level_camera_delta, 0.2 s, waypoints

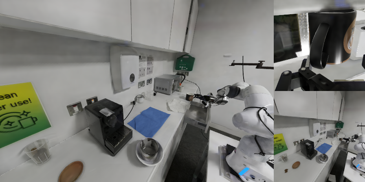R 776 470 1056, -95 -14 27, -28 0 -96, 88. Camera 544, 0 36 93, 100 0 0

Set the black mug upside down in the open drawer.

R502501500500503499460
